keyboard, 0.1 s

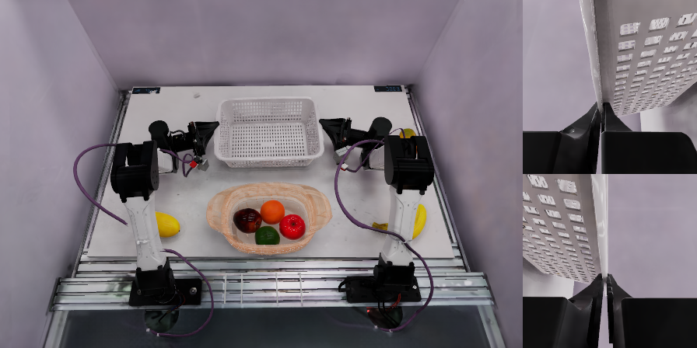R 185 851 685, -97 0 24, 1 -100 3, 4. L -168 851 680, 96 1 26, 0 100 -3, 4. Camera 959, -2 86 50, 100 2 0

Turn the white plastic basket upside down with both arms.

R> r5 w1 k1 x4 L> r5 x4
